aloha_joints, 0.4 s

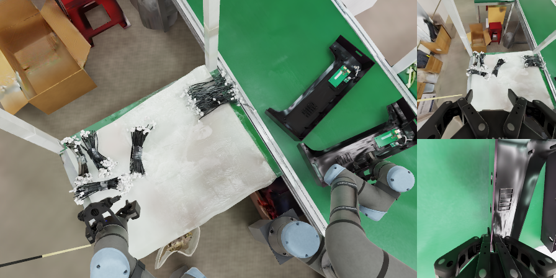R joints -153 -88 -143 -19 92 -145, 80 -697 79, 19 -28 -94, 97 -10 23, 4. L joints -76 -54 -111 -77 84 13, 368 192 435, 48 0 -88, -2 -100 -1, 87. Camera 216 -30 1421, 20 -11 -97, -49 -87 0
[-1.334, -0.934, -1.943, -1.351, 1.459, 0.223, 0.99, -2.674, -1.544, -2.494, -0.330, 1.614, -2.536, 0.05]

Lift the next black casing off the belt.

[-1.334, -0.934, -1.943, -1.351, 1.459, 0.223, 0.99, -2.688, -1.463, -2.307, -0.631, 1.724, -2.860, 0.00]
